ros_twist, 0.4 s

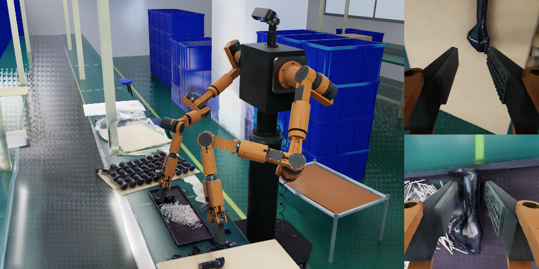R 565 91 23, 36 18 -92, -2 -98 -21, 31. L 501 626 140, 0 41 -91, 0 -91 -41, 32. Camera 940 1679 915, -32 -88 -34, -94 34 0

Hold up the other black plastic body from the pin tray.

right_twist: {linear: {x: -0.003, y: -0.002, z: 0.000}, angular: {x: 0.00, y: 0.00, z: -0.01}}
right_gripper: {position: 0.028}
left_twist: {linear: {x: 0.000, y: 0.000, z: 0.000}, angular: {x: 0.00, y: 0.00, z: 0.00}}
left_gripper: {position: 0.033}
